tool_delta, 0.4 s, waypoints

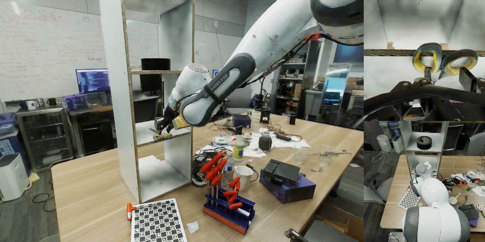R -83 278 752, -38 81 45, -79 -3 -62, 40. Camera 628, 0 29 96, 100 0 0

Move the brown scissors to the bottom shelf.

R507497519502500498501
